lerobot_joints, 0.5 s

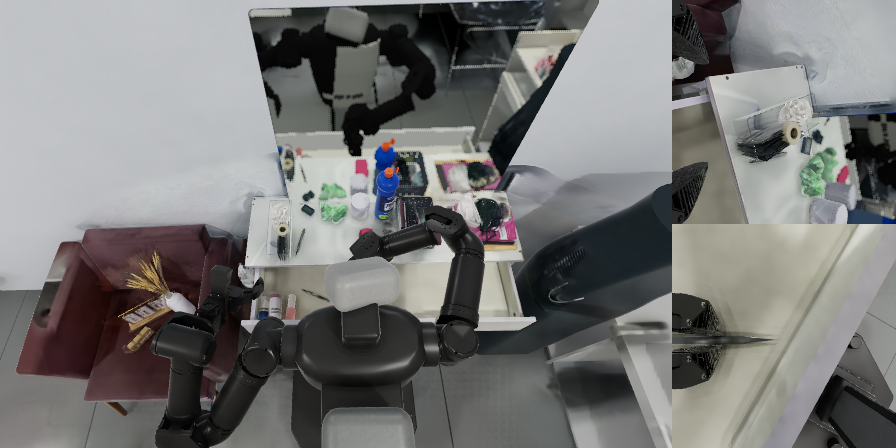R joints 83 -161 -57 -109 14 -30 61, 236 -47 -122, -18 -10 -98, -50 86 0, 8. L joints 43 30 96 -161 103 80 -1, 269 341 139, 78 -19 -59, -27 -96 -5, 92. Camera -185 39 1220, 50 1 -86, -1 -100 -2
{"right_j1.pos": 82.9, "right_j2.pos": -160.9, "right_j3.pos": -56.7, "right_j4.pos": -108.9, "right_j5.pos": 13.8, "right_j6.pos": -30.4, "right_j7.pos": 61.2, "right_grip.pos": 9, "left_j1.pos": 42.7, "left_j2.pos": 30.3, "left_j3.pos": 96.4, "left_j4.pos": -161.4, "left_j5.pos": 103.2, "left_j6.pos": 80.1, "left_j7.pos": -0.9, "left_grip.pos": 100}

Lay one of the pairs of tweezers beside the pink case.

{"right_j1.pos": 76.9, "right_j2.pos": -160.1, "right_j3.pos": -63.9, "right_j4.pos": -107.2, "right_j5.pos": 9.0, "right_j6.pos": -39.3, "right_j7.pos": 65.1, "right_grip.pos": 0, "left_j1.pos": 42.7, "left_j2.pos": 30.3, "left_j3.pos": 96.4, "left_j4.pos": -161.4, "left_j5.pos": 103.2, "left_j6.pos": 80.1, "left_j7.pos": -0.9, "left_grip.pos": 100}
